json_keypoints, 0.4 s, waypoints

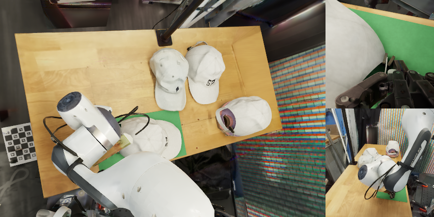R 354 144 19, -34 -52 -78, -65 73 -20, 0. Camera 383 292 886, 19 -35 -92, 15 -91 38
{"arm": {"points": [394.7, 206.1, 113.3, 360.1, 136.3, 21.5, 347.0, 150.9, 17.5]}}

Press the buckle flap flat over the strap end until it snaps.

{"arm": {"points": [388.8, 198.2, 117.4, 357.2, 129.7, 23.5, 343.9, 144.3, 19.5]}}
